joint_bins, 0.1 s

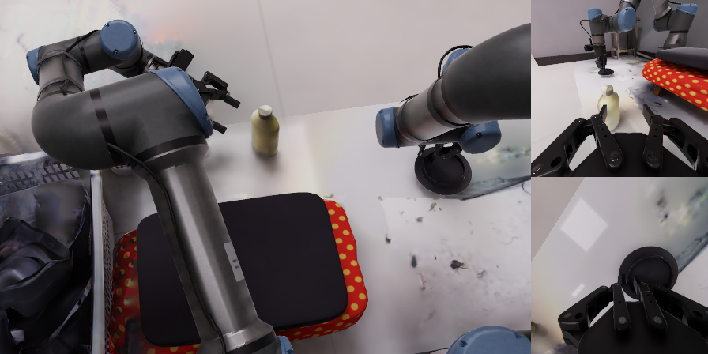R joints -93 -132 -111 -26 90 41, 551 -392 57, 0 0 -100, -71 -71 0, 26. L joints -77 -158 -52 -122 47 -201, 664 55 144, -49 -80 -35, -85 52 0, 70. Camera -125 100 1213, 50 -8 -86, -16 -99 0

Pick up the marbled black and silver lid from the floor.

128 127 128 129 128 128 76 129 130 126 125 127 130 205
